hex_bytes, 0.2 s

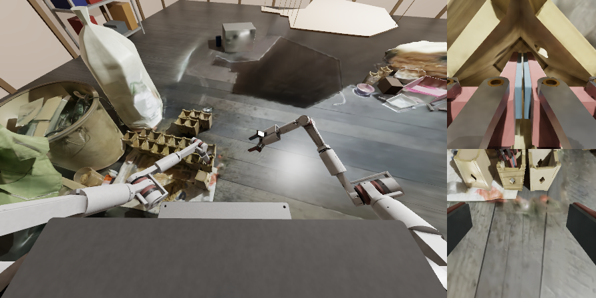R 151 708 506, -66 74 10, 15 0 99, 77. L -115 953 522, 17 98 12, 58 0 -81, 1. Base. Camera 1046, 0 83 56, 100 0 0

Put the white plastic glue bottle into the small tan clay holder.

8008008008008008000038078027FE800800800DA8800800800
